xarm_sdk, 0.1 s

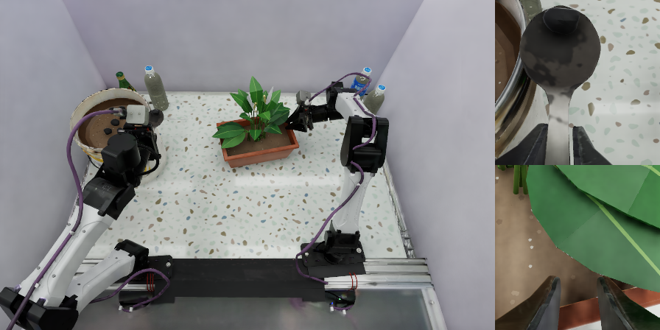R 445 -210 120, 15 93 -33, 98 -10 15, 20. L 294 220 294, 97 -8 -23, -9 -100 0, 12. Camera -204 10 951, 50 -6 -86, -8 -100 2
right.set_servo_cartesian([444.9, -210.0, 120.5, 156.3, -68.7, 106.2])
right.set_gripper_position(199)
left.set_servo_cartesian([293.9, 220.3, 293.8, 179.2, -76.8, -4.2])
left.set_gripper_position(118)

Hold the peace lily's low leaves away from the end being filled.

right.set_servo_cartesian([444.8, -210.0, 120.5, 156.1, -68.6, 106.5])
right.set_gripper_position(203)
left.set_servo_cartesian([279.4, 188.4, 289.7, 181.1, -78.8, -11.8])
left.set_gripper_position(5)
